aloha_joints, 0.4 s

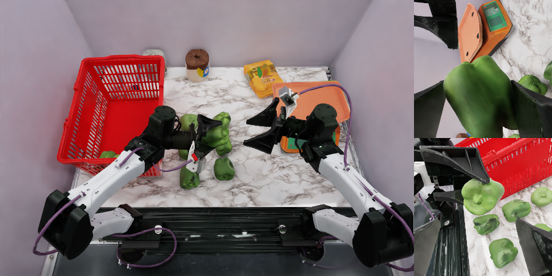R joints 12 63 39 27 -65 24, 242 -85 296, 22 98 2, 91 -19 -37, 103. L joints -34 67 46 -1 51 79, 238 16 259, 5 -97 -24, -49 19 -85, 81. Camera -159 45 959, 49 0 -87, 0 -100 0
[-0.587, 1.170, 0.807, -0.020, 0.890, 1.378, 0.78, 0.215, 1.099, 0.683, 0.463, -1.132, 0.412, 0.99]

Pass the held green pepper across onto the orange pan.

[-0.597, 1.156, 0.865, 0.038, 0.880, 1.445, 0.39, 0.221, 1.099, 0.714, 0.472, -1.114, 0.411, 1.00]
